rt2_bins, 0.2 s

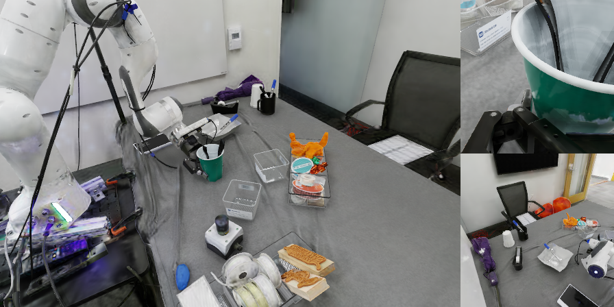R 483 -35 33, 33 -83 -44, -93 -36 -1, 74. Camera 257 -727 611, 32 76 -57, 90 -44 -7

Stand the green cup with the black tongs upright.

0 128 128 128 128 128 128 31
